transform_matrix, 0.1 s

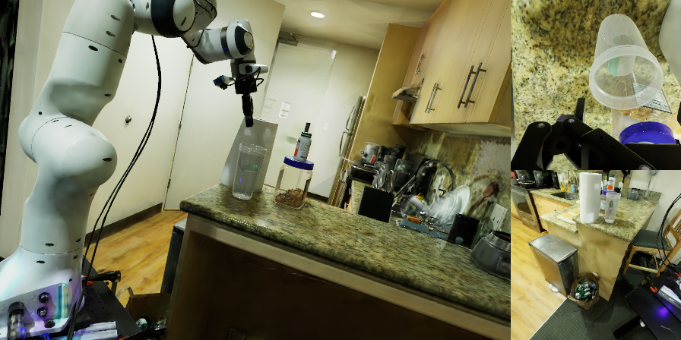R 624 162 257, 23 -26 -94, 73 68 -1, 88. Camera -208 -671 346, 72 66 -20, 69 -69 23
matrix: -0.639 0.734 0.232 0.624 0.687 0.680 -0.258 0.162 -0.347 -0.005 -0.938 0.257; gripper: 0.088

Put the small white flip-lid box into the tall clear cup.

matrix: -0.652 0.726 0.219 0.627 0.685 0.687 -0.242 0.165 -0.326 -0.008 -0.945 0.266
